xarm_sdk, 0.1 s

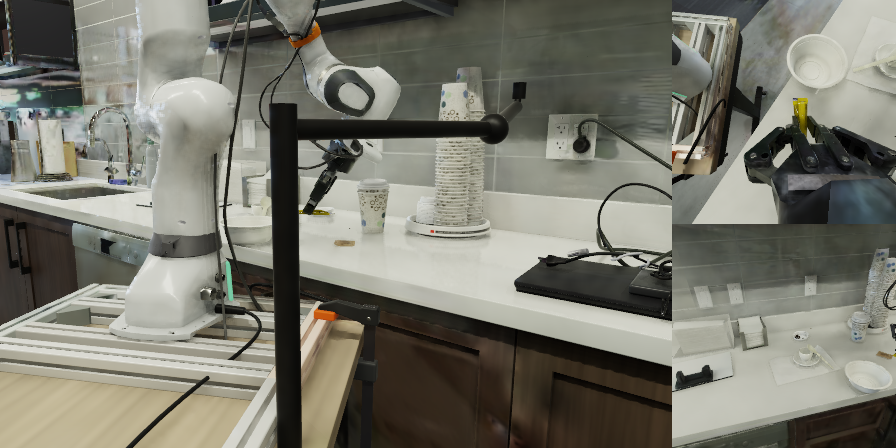R 338 -136 100, -2 52 -85, 100 7 2, 20. Camera -797 -399 283, 97 17 -19, 18 -98 0
arm.set_servo_cartesian([338.4, -135.6, 99.5, 178.3, -31.4, 94.9])
arm.set_gripper_position(197)

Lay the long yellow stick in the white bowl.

arm.set_servo_cartesian([350.4, -55.7, 136.6, 180.2, -30.2, 94.0])
arm.set_gripper_position(0)
